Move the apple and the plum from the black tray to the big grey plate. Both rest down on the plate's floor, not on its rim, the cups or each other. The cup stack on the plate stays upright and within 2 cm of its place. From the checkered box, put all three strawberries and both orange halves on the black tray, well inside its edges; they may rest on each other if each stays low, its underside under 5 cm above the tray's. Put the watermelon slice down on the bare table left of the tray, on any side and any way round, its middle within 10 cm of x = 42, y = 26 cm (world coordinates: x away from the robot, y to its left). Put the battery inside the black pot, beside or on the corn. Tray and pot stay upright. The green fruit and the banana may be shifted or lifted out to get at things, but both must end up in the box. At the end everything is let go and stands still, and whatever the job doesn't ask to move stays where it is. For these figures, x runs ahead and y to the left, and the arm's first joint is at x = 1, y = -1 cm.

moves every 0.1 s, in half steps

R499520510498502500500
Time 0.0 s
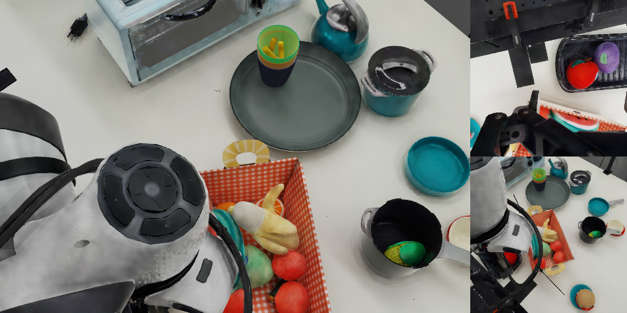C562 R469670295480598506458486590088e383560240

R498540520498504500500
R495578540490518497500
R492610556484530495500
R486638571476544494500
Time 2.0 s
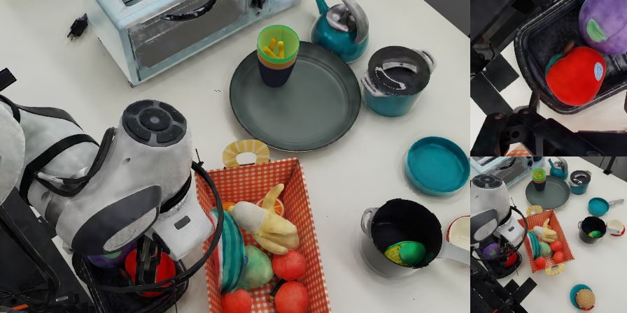C562 R466717319486598487505513599088e425560277

hold
hold
hold
R494520498
R490538499498498500500
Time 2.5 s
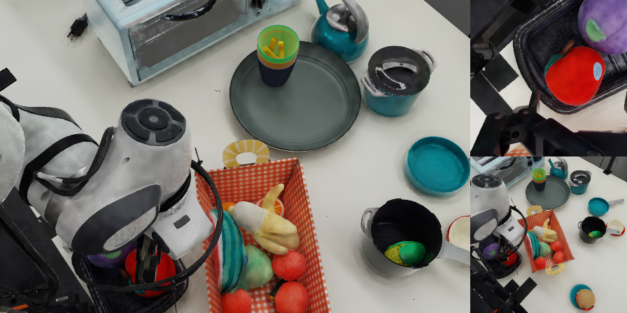C562 R466718319487598488505513599088e426560277

R484566495
R479590490
R481588486
R483580485
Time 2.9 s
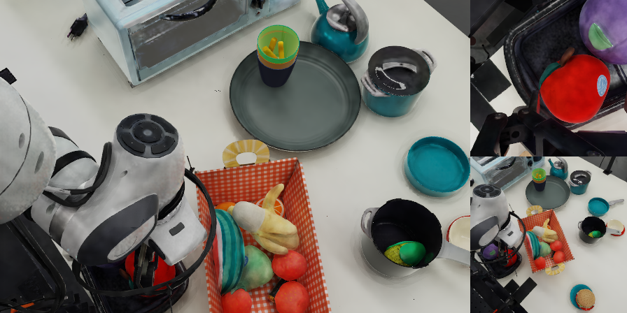C562 R464726319487598487504514599088e431563282

R491562483
R497546488
R503528492
R504516494
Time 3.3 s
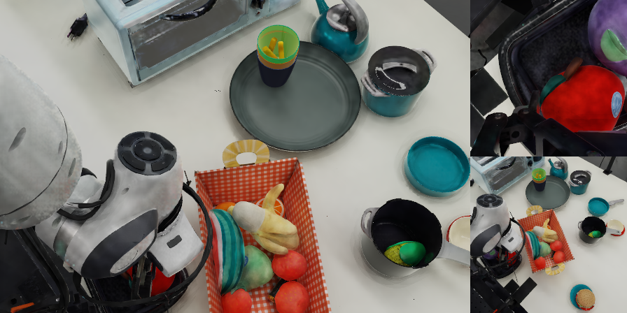C562 R462734318486598487504514599088e437567287

R506508496500500500460
R506504494500500498460
R504504494498500500460
R505504492498500500460
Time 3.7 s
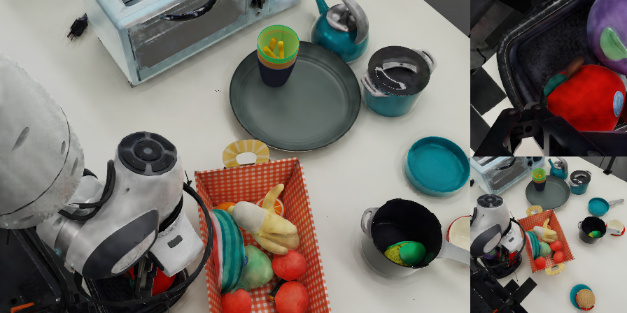C562 R463734318487598487504514599071e438568287

R502504494498500500460
R502502496498500500460
R502492498500500500460
R504480502
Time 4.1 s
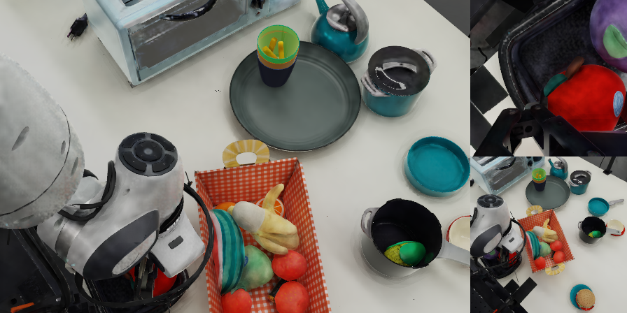C562 R463734317487598487504514599071e437567287

R506456504
R507434507
R506410506
R504392506
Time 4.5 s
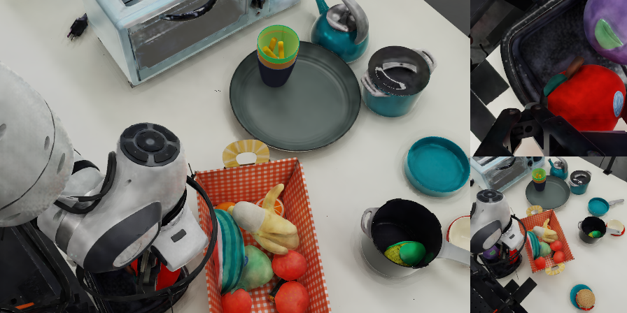C562 R465729319488598487505514599071e434565284

R500396504
R494408498
R491436493
R485460491500496506490
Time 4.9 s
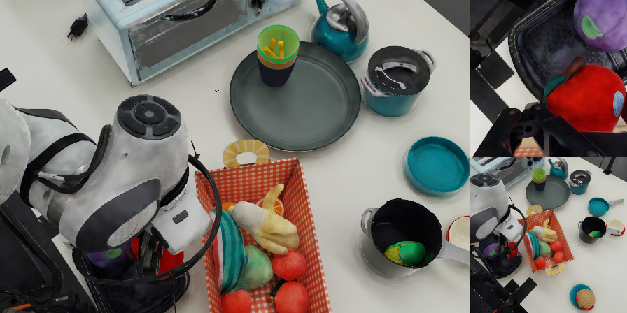C562 R467718320489599487505514599071e426560278

R481478488500496506490
R481486488500496506490
R481488488500496506490
R483488489500496506490
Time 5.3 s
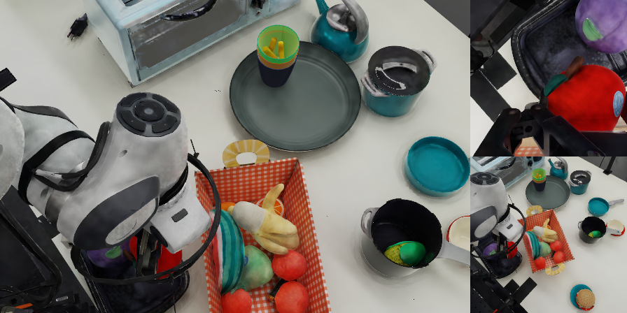C562 R466717320488598486504515599071e425560277

R487488491
R493488493
R496490496
R498494498
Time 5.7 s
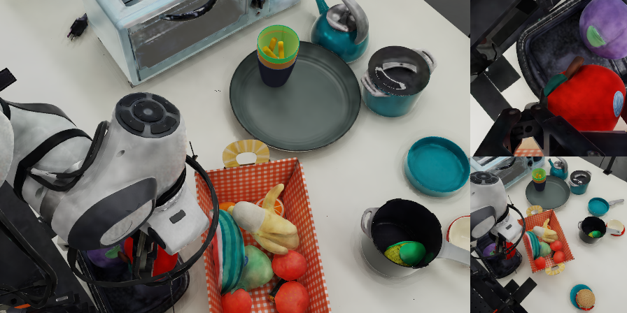C562 R465716319487598486503515599071e423559276

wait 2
R500504500
R502504502
R502504502
R502504502
R502504502
R502504502
R502504502
R513488515
R526472526
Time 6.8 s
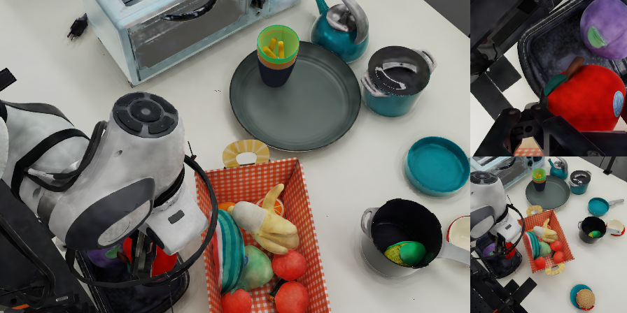C562 R465715319487598486503514599071e422559275

R557456559502498498490
R583444587
R607440615504494496490
R622446632504490496490
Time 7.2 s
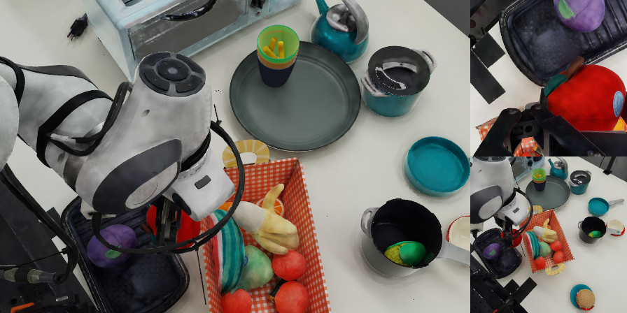C562 R474708328489599488503512599071e423559276

R629460641502488498490
R633472645500486498490
R639482646500484498490
R641488646498484496490
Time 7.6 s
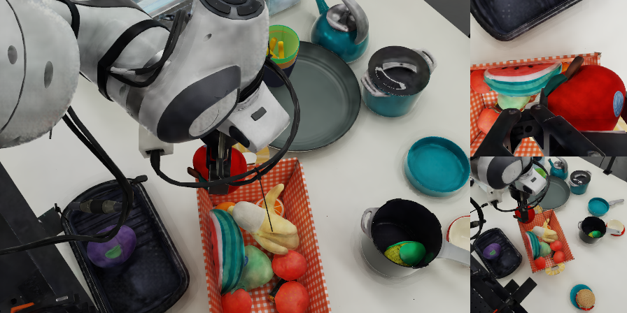C562 R494698350492599492497508600071e432564284

R645496646498484496490
R647500648498486494490
R649512648498486494490
R651524649498486494490
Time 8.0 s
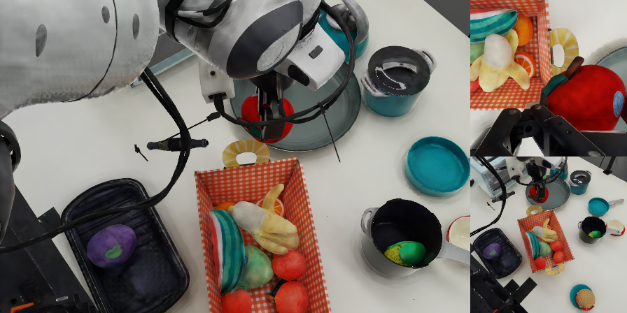C562 R512695370495600494491505599071e444575294

R649552644498486494490
R649578640499486492490
R634620625497486492490
R619652612497486490490
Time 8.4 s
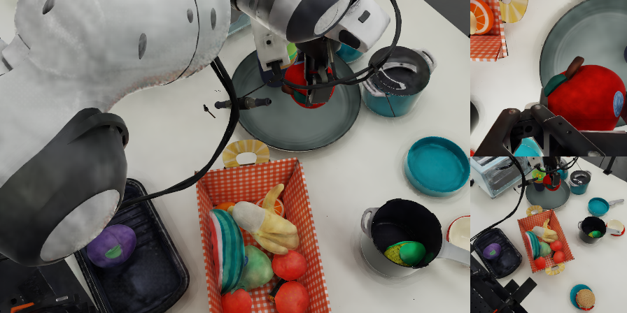C562 R530703389497600497485502599071e456595306

R592670584497488490490
R569674562497490492490
R547646538495492492490
R536612523495494492490
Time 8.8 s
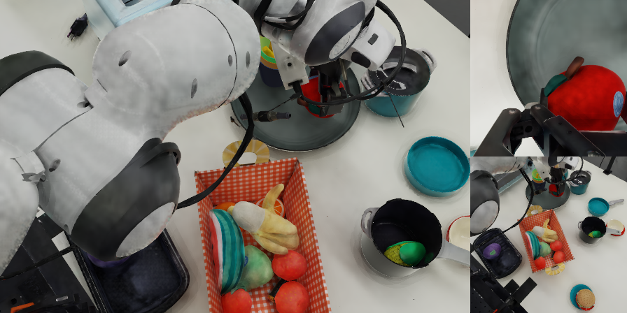C562 R537726397497600497482502598071e462619314

R527574516495496492490
R521548512495496492490
R517526507495496492490
R512516501495496492490
